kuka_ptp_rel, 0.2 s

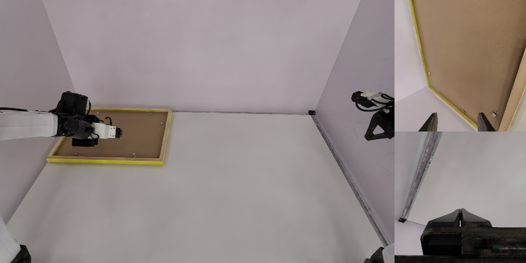R joints -21 95 100 -83 -15 -48, 327 -470 257, 28 17 -95, -50 87 1, 0. L joints -7 101 64 -10 -7 86, 466 366 124, 68 5 -73, -73 3 -68, 43. Camera -168 3 688, 76 0 -65, 1 -100 1

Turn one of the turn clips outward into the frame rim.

L: PTP_REL {A1 4.36, A2 5.69, A3 9.84, A4 -11.44, A5 1.76, A6 3.45}
L: GRIP(44.2)
